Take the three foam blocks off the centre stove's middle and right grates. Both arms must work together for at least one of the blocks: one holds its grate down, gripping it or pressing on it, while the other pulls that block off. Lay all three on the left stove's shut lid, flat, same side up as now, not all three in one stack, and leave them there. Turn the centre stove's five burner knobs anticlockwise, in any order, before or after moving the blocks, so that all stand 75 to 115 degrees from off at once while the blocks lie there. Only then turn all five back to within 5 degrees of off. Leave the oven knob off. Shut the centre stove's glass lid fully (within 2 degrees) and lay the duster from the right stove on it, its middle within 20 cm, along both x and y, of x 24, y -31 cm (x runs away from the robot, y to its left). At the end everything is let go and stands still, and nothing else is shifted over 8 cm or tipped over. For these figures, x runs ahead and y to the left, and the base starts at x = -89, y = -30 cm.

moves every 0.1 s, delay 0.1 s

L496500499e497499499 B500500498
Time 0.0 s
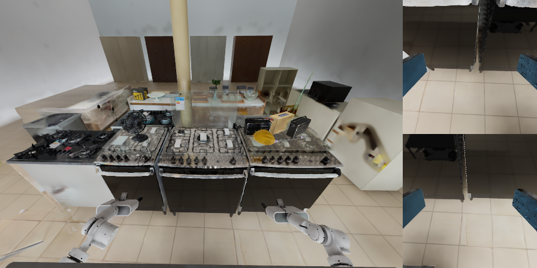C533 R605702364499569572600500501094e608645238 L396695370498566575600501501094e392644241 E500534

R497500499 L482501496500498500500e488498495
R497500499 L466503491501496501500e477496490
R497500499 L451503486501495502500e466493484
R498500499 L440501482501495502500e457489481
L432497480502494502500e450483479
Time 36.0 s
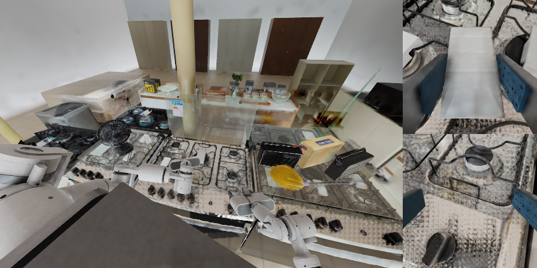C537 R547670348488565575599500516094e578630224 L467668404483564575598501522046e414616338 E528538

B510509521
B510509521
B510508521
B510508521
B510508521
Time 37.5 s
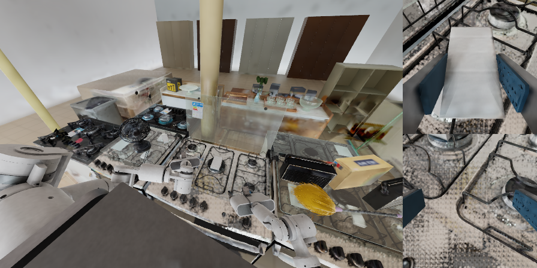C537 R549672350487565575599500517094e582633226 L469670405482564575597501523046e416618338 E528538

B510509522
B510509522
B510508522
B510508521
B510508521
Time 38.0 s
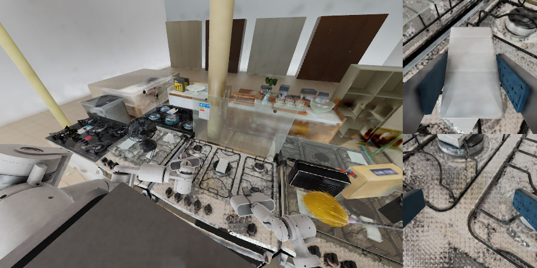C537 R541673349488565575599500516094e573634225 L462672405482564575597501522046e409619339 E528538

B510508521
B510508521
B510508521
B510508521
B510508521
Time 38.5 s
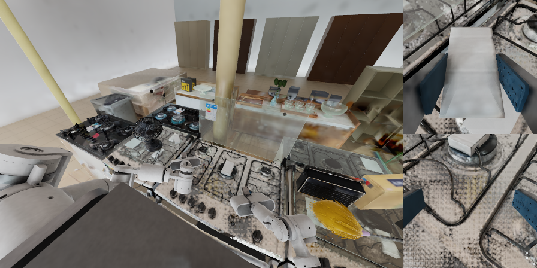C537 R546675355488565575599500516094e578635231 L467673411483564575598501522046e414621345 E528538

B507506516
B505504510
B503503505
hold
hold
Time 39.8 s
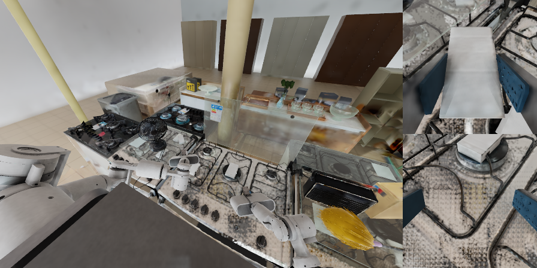C537 R548674349488565575599500515094e580634225 L470671414489561578599500513046e411615344 E528538

L487494544502513501490e468467521
L480497542501512501490e465465519
L472499537500511502490e465464515
L467500531498509501490e465466510
L465500525497507500490e467469506
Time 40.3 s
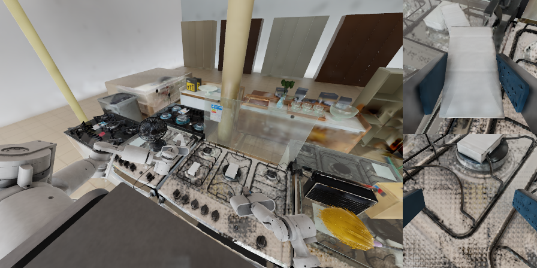C537 R548674349488565575599500515094e580634225 L461670434506560580600502491046e395598353 E528538

L467501518496505500490e472474502
L473501512497503500490e479481500
L483500506e488489500
L493499502e495495500
hold
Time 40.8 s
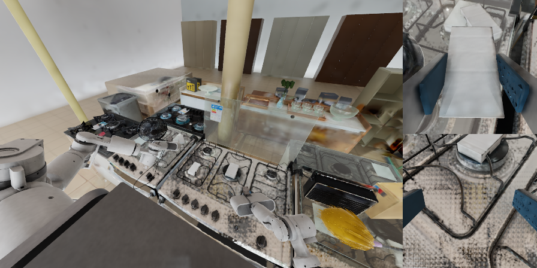C537 R548674349488565575599500515094e580634225 L448670441511564576599501484046e383588355 E528538

hold
hold
hold
R499504503501500500460 L500504500
R496508507501500500460 L500508500
R495510509500500500460 L500510500499500500490
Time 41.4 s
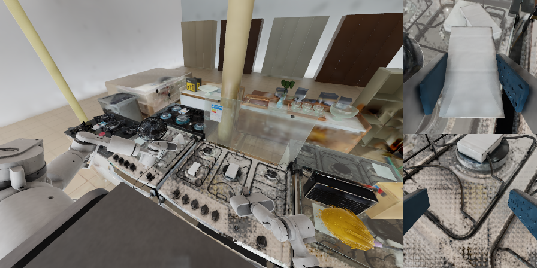C537 R548675350488564576599500515078e580634226 L448671441512564576599501484046e383588354 E528538

R495509509500499500463e505495510 L500510500
R496509509500499500476e508495511 L500510500
R496509509500499500490 L500510500
R496509509 L500510500
R495509509 L500509500
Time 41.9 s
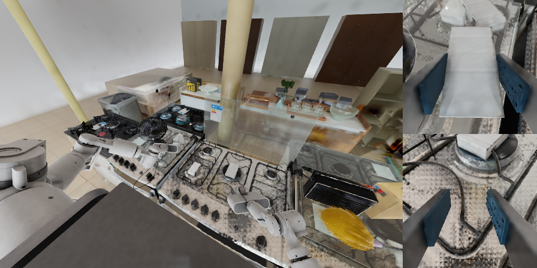C537 R546681355488565575599500516037e581632230 L448676441512564576599501484046e385590354 E528538

R497510506501500500487 L500505500499500500517
R499511504501500500488e506497505 L500501500499500499517
R499511503500500500494e508496506 L500500500500500499514
R500509503
R500506501
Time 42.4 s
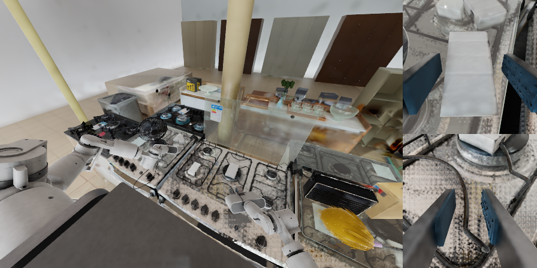C537 R545686358487564576599500516026e581630233 L449679441513565575599500483062e385591354 E528538

R500502500500500500474 L500496500500500500514
R500500500500500500474 L500493500500500500514
R500499500500500500484 L500492500500500500507
R500500500500500500495 L500492500
Re507497504 L500494500
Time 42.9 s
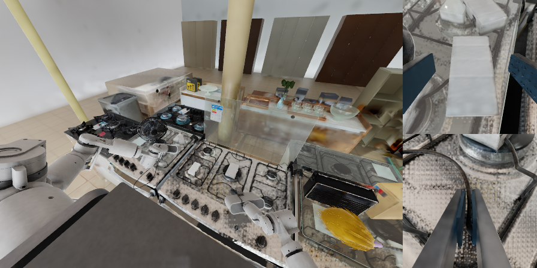C537 R544687358487564576599500517005e581630234 L448676441512565575599500484076e385590354 E528538

Re508497504 L500495500500500500518
R501499501 L500495499500500500518
L499495499501500500509
L499496499
L500496499
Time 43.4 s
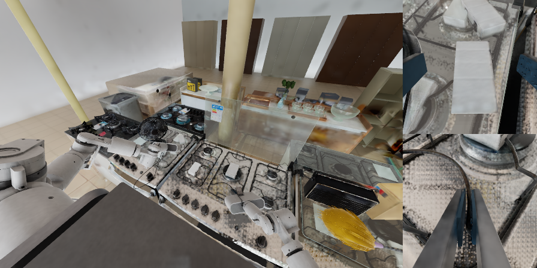C537 R544687358487564576599500517005e583629234 L448674441512565575599501484094e384589354 E528538

L500497499
L499497499
Re507498503 L499497499
Re507497504 L500497499
L500497499
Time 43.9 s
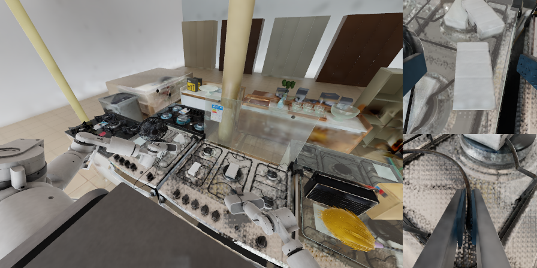C537 R544687358487564576599500517005e584629235 L448672440512564576599500484094e383588354 E528538

L500497500
L499497500
L500497499
L500498499
L500498499
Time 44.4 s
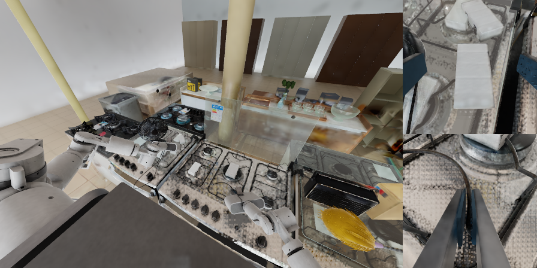C537 R544687358487564576599500517005e585628235 L448671440512564576599500484094e382588354 E528538

L499497499
Re506497503 L499497500
Re507497504 L500498500
hold
hold
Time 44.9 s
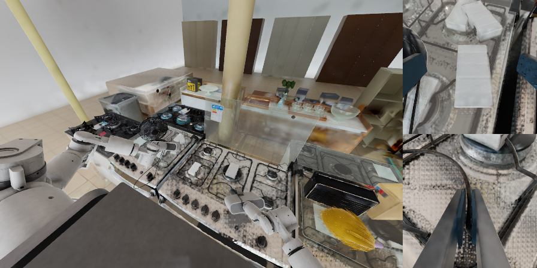C537 R544687358487564576599500517005e586628236 L448670439512564576599500484094e382587354 E528538

hold
hold
hold
hold
hold
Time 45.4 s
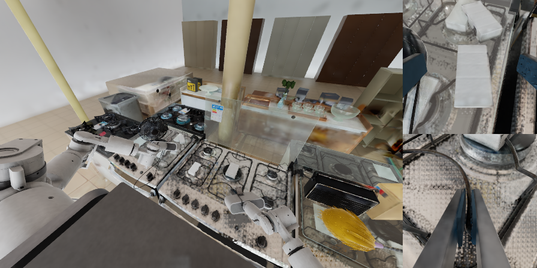C537 R544687358487564576599500517005e586628236 L448670439512564576599500484094e382587354 E528538

hold
L505500500e504500502
L520502499499502501500e514503505
L540506497498504501500e528508508
L559509493498505501500e542512509
L575508488498506501500e554513508
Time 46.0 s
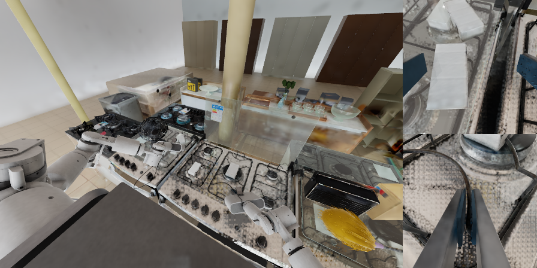C537 R544687358487564576599500517005e587628236 L459672438514566574598501480094e391589356 E528538

L588507480497507501500e563513505
L596506471496508501500e570512500
L599504461496509501500e573510494
L599501453496509501500e572508487
L594499446495509501500e570505481
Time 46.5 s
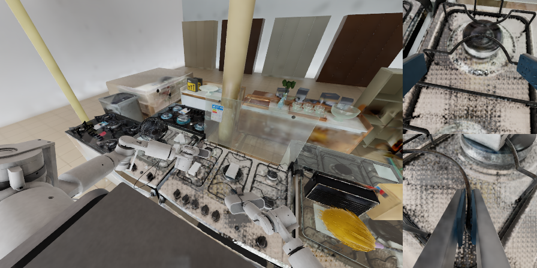C537 R544687358487564576599500517005e587628236 L506675424522570568594503466094e424596356 E528538

L586497442495509500500e564502478
L574496443495508500500e555500476
L559495448496507501500e546498477
L543496459497505501500e533498481
L525497475498503500500e519498488
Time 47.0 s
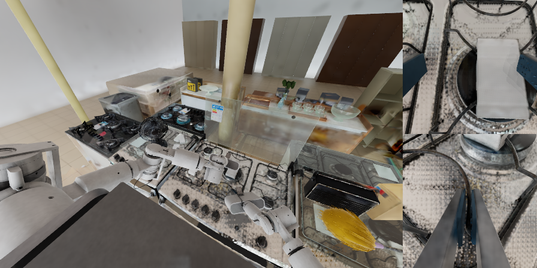C537 R544687358487564576599500517005e587628236 L545673396530576558588501453094e453597345 E528538

L509499490e507499496
hold
hold
hold
hold
L501505501500500501493
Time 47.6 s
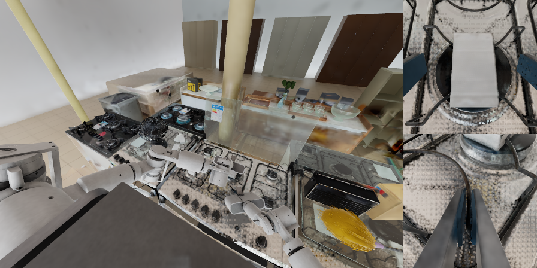C537 R544687358487564576599500517005e587628236 L549673392531576556587500451094e457596342 E528538

L502511502500500501493
L503513502
L504514501
L503514501
L502511500500499500500
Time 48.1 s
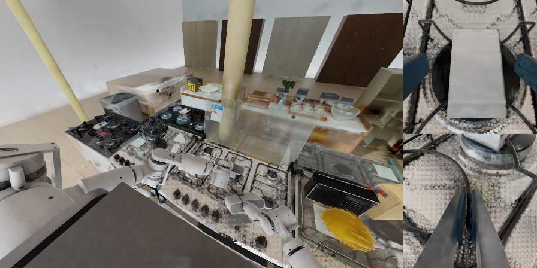C537 R544687358487564576599500517005e587628236 L550678394530577557588501452088e460598339 E528538

L501511500
L501512499
L500509499
L501504499500500500460
L501500500500500500460
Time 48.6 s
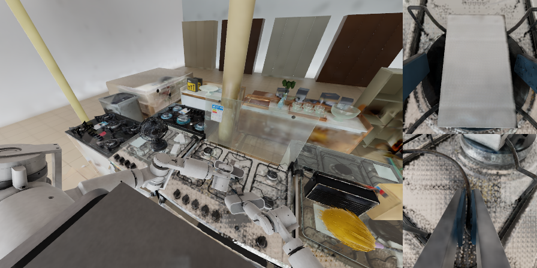C537 R544687358487564576599500517005e587628236 L550683394530577557588501453083e462600336 E528538

L500500500500500500460
L499500500500500500460
L500500500500500500460
L500500501500500500460
L500500500500500500460
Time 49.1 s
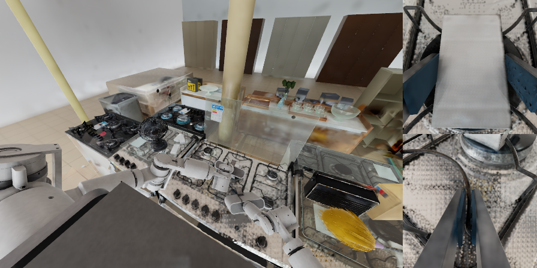C537 R544687358487564576599500517005e587628236 L551683393530577557588501452061e462600336 E528538

L500493500
L500488500
L499486501
L500485500
L500485501
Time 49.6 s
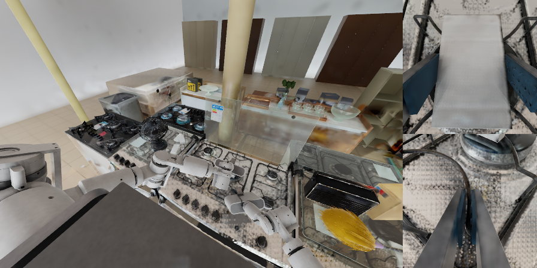C537 R544687358487564576599500517005e586628236 L550679393530576557588501453061e461598338 E528538

L500485501
L500486501e498488509
L500487501e499488508
L500493501
L500498501
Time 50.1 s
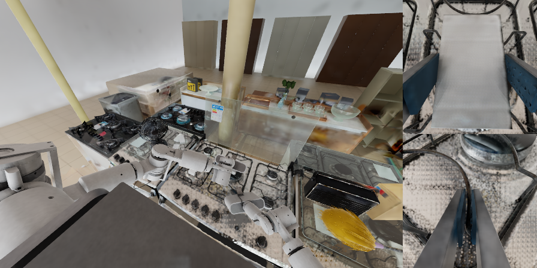C537 R544687358487564576599500517005e586628236 L550672394530576557588501452061e460594342 E528538

hold
hold
L498498506e498499502
L492493521501499499490e492499506
L481486543502498499490e484499512
L469478565503497499490e476498517
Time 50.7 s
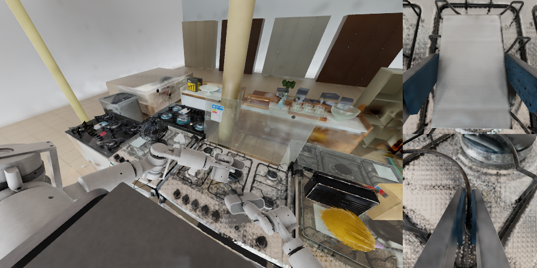C537 R544687358487564576599500517005e586628236 L548671399530576558588501453061e457594344 E528538

L455471582504495498490e469497520
L438464595506494498490e461497522
L418459604508493498490e455496522
L399455608509491499490e450495521
L379452605510490501490e448493518
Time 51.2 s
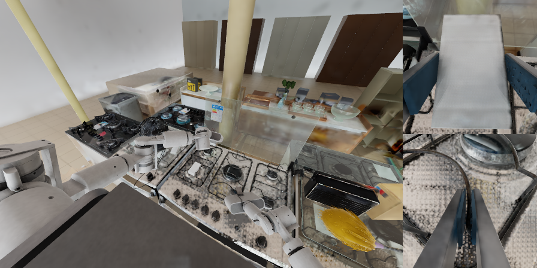C537 R544687358487564576599500517005e587628236 L516653447526569568592504461061e439592354 E528538

L363450596511489502490e444493514
L416471552507493501490e466496507
L410471544507493502490e466496505
L368460554509491504490e454494504
L403473535506492502490e468495502
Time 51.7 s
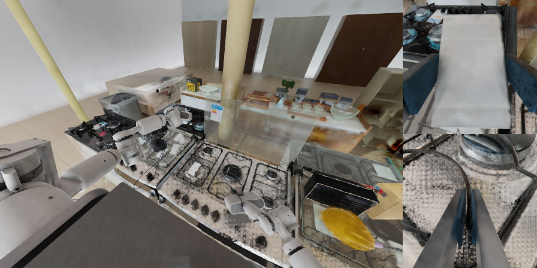C537 R544687358487564576598500517005e587628236 L459632486513557581596513476061e416589360 E528538

L409476523505493503490e470495500
L374467525507491506490e460493498
L355466519508488505490e455493496
L376473507506490505490e461494494
L399479499504492505490e470495494
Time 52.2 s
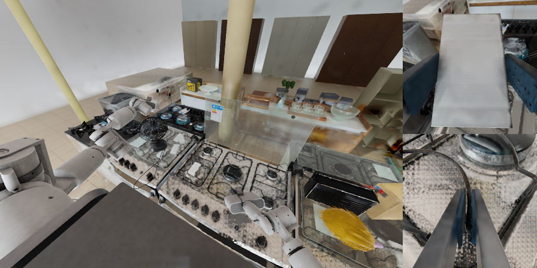C537 R544687358487564576599500517005e587628236 L396616499494547588597523495061e396586360 E528538

L427484496503494503490e478497495
L459491497502496501490e487499496
L485497499e495500498
L497499500
hold
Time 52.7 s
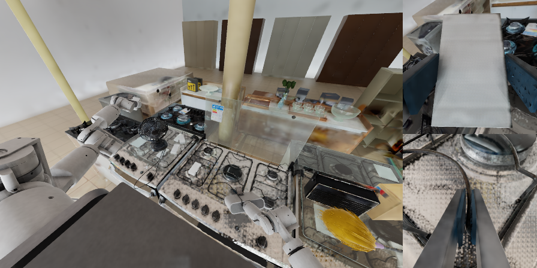C537 R544687358487564576599500517004e587628236 L369612498484544589596527504061e387585358 E528538

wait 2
L499510496499500499490e496504497
L494536485495500496490e488513491
L489567470489499493490e480520484
L485588455484499490490e472524477
L484595443482499488490e468524472
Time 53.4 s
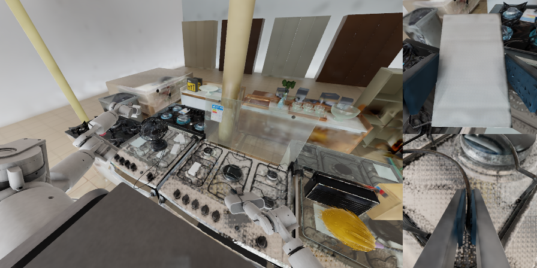C537 R544687358487564576598500517004e587628236 L367631489488554584598519501061e381591353 E528538

L486589437482498488490e466520469
L488576437484499490490e468515470
L491557446487499492490e474509475
L494533465491499495490e485504485
L498512487497500498490e495501495
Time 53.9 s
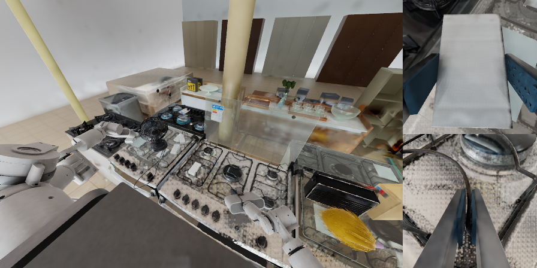C537 R544687358487564576599500517004e587628236 L360669460498576565600502501061e367599340 E528538

L500502498
hold
hold
hold
R500500500500500500518 L500506500
R500500500500500500518 L501512500
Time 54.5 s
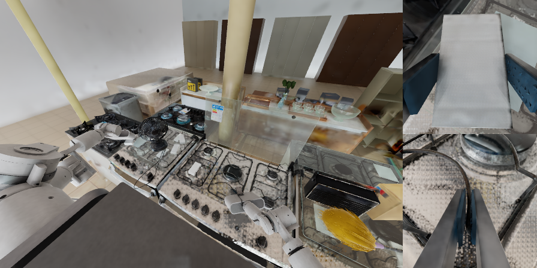C537 R544687358487564576599501517007e587628236 L360671458499577564600501501061e366599339 E528538

R500499500500500500512 L501514500
L501514501
L502514501
L502509500
R500494499500500500507 L501503500499500500517
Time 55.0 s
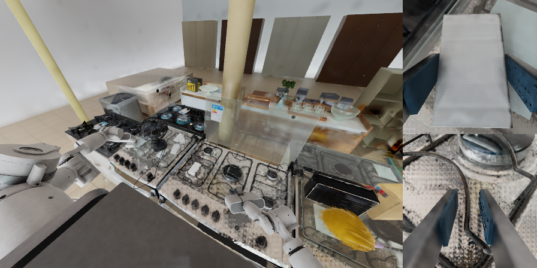C537 R544687358487564576599501516021e587628236 L360677458499577564600501501061e369601340 E528538

R501488498500500500507e509498501 L500500500499500500517
R501486497e510498502 L500499500500500500514
R501490498
R500491498500500500522 L500496500500500500514
R501488497500500500522 L500492500500500500514
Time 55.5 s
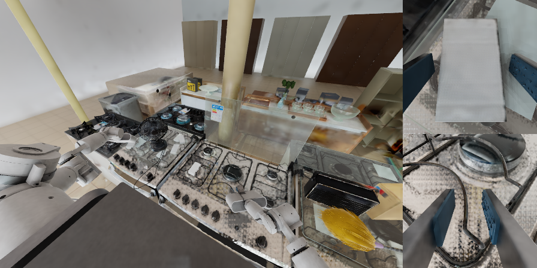C537 R545681357487564576599501516033e590627236 L361678458499577564600501501081e369601340 E528538

R501486497500500500513 L500491500500500500506
R501488497 L500492500
R500488497500500500540 L500491498
R500487497500500500540 L499489497
R501486497500500500534 L498489496
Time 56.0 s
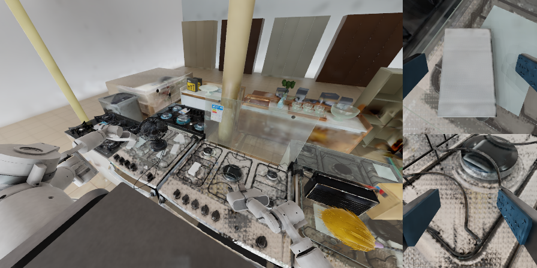C537 R545675356487564576599500516067e591628236 L361673458499577564600500501091e367600339 E528538

R501486497500500500521 L499489496
R501487497500500501508 L499490496
R500493498 L500495498
hold
hold
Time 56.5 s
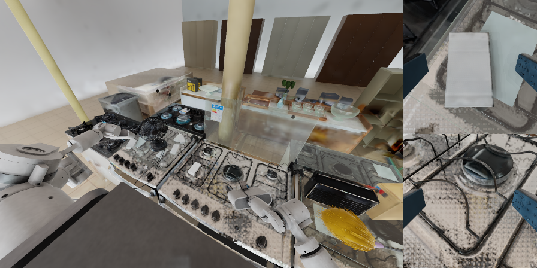C537 R545669354487563576599501517094e594627236 L361669456499577564600501500091e363599337 E528538

hold
R508497500500501500500e506499501
R527490497500504500500e524496500
R549483491501507499500e546492498
R565478484501508499500e563486494
R573477475501509499500e571479489
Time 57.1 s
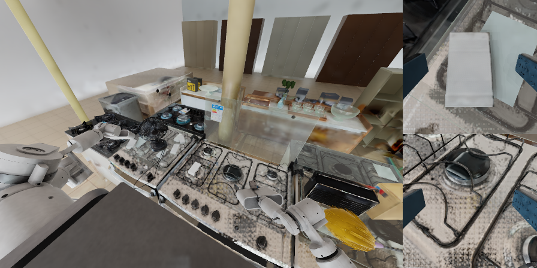C537 R560664352492563577600501509094e606625235 L361669456499577564600501501091e363599337 E528538

R572477468500510499500e571472485
R565481464498509499500e563470484
R552485468498507499500e548473484
R533491478499505499500e529482488
R513497491e511493495
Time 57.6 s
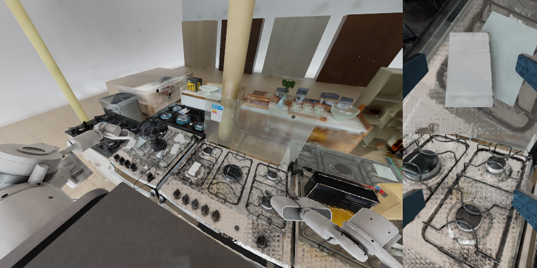C537 R591654336505564577600501493094e636613228 L361669456499577564600501501091e363599337 E528538

R502499498
hold
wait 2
L501498499e499499499
L503492499e498499500
L507483499498500498500e498497501
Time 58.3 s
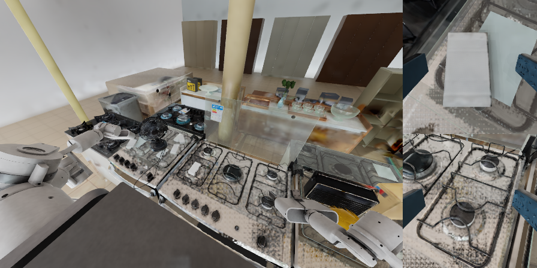C537 R593654334506564577600500492094e638611227 L361669456499577564600501501091e363598337 E528538

L510474497497500497500e498496502
L511464496498499497500e497495501
L509458493498499497500e496495501
L506451490498498497500e496494501
L502446486498497497500e496494502
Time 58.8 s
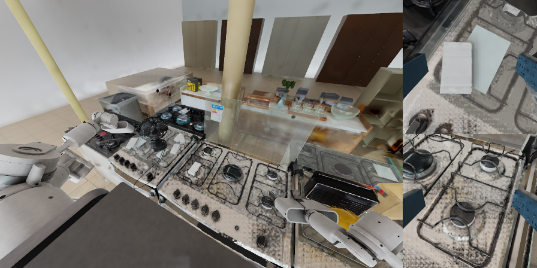C537 R593653334506564577600500492094e638611227 L366652453502580560600495502091e361596337 E528538

L497442481498497497500e496494501
L492441476499496498500e496494501
L486442472500494498500e496494500
L482445468500493499500e496494501
L479449465500493499500e497494501
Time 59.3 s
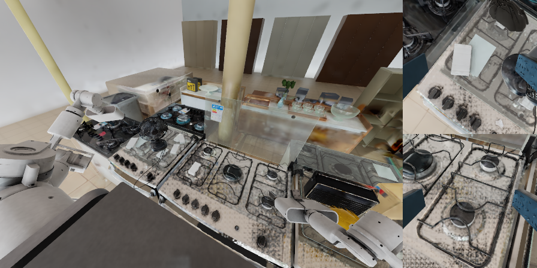C537 R593653334506564577600500492094e638611227 L363622441501582558599491510091e359594338 E528538

L478455463500492498500e497495501
L479463464500492498500e498496501
L481470467500493498500e498497501
L484477471501493498500e498498500
L488484478501495499500e499499500
